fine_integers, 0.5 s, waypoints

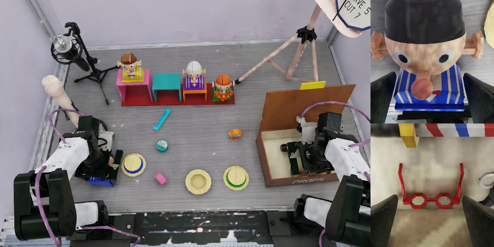R 162 -349 26, 21 2 -98, 8 -100 -1, 83. L 154 323 22, 7 1 -100, -12 -99 -2, 85. Camera -167 13 957, 49 3 -87, -2 -100 -4
16219,-34912,2602,-31064,-1268,-3381,8291,15363,32289,2217,-31174,1942,-1053,8539

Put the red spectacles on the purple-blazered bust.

16155,-34910,2598,-31157,-1193,-3333,8230,15558,32390,2654,-31278,1665,-894,8678
